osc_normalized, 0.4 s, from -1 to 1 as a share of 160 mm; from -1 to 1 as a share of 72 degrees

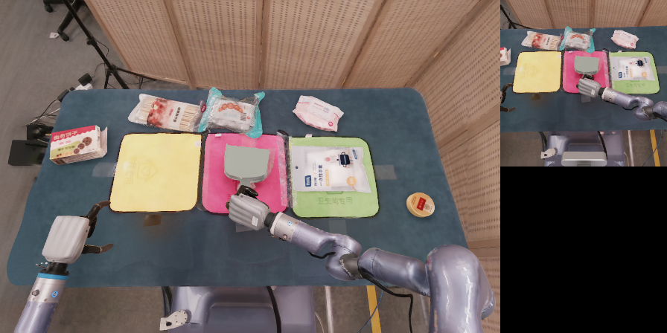R 413 -12 90, 32 5 -95, 0 100 5, 30, tips -35 92 114, -54 121 134, -59 80 103, -62 71 73, -74 69 56. L 324 356 125, 42 -50 -76, 89 5 46, 103, tips 4 56 144, 13 150 149, 30 78 108, 41 74 87, 54 72 71. Camera 224 -23 829, 36 0 -93, 2 -100 1

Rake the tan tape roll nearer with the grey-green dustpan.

[-0.034, 0.045, -0.361, -0.027, -0.046, 0.042, 1.00, 0.000, 0.000, 0.000, 0.000, 0.000, 0.000, 0.000, 0.000, 0.000, 0.000, 0.000, 0.000, 0.000, 0.000, 0.000, 0.000, 0.000, 0.000, 0.000, 0.000, 0.000, -1.00, 0.000, 0.000, 0.000, 0.000, 0.000, 0.000, 0.000, 0.000, 0.000, 0.000, 0.000, 0.000, 0.000, 0.000, 0.000]
